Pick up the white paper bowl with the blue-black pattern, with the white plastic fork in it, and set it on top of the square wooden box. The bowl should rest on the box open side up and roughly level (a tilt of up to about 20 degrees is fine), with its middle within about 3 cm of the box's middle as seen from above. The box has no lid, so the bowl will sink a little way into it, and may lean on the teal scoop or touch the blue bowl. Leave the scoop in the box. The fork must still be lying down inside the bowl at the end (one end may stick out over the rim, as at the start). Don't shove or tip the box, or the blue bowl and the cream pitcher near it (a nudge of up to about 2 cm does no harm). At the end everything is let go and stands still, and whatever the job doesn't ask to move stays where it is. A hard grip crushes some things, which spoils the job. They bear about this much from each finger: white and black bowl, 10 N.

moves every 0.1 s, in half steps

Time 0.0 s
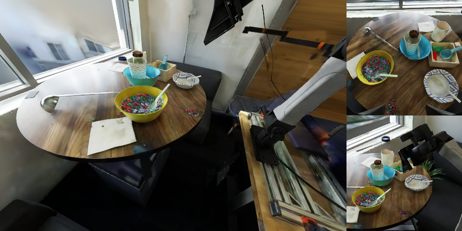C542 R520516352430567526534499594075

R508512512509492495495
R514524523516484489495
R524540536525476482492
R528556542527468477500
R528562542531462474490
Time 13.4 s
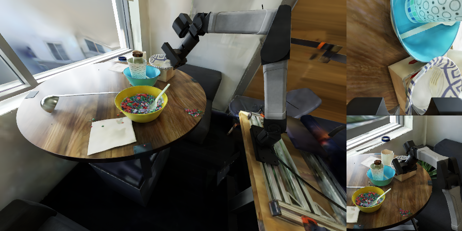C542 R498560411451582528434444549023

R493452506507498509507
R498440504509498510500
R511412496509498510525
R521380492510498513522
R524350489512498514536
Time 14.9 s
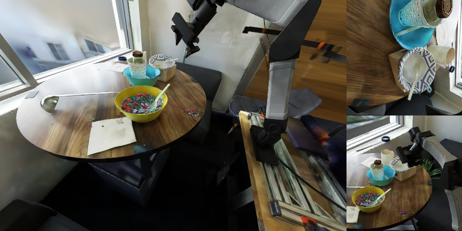C542 R506537406450581529435442548074

R486488512506498507500
R490494509505498504500
R494498504
hold
hold
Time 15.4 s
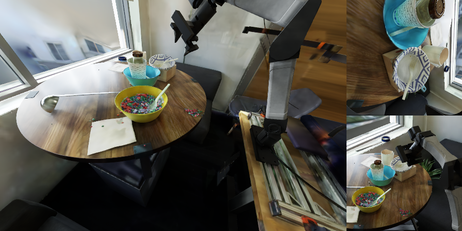C542 R504535408447579531436439546074

R501504498
R501504498
R501504498
R501504498
R501504498
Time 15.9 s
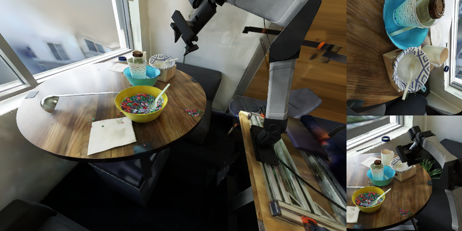C542 R504535408447579531436439546074

R501504498
R501504498
R501504498
R501504498
R501504498
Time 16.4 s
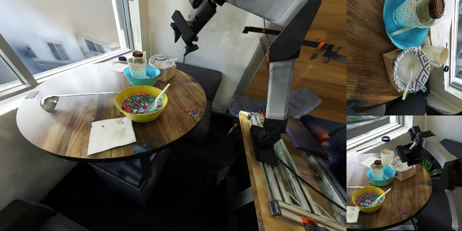C542 R504535408447579531436439546074

R501504498
R503504499
hold
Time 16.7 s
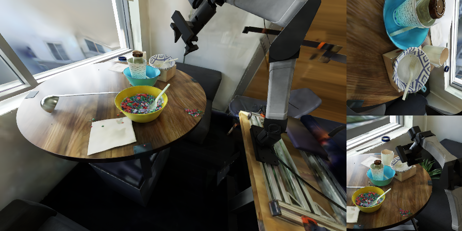C542 R504535408447579531436439546074

done
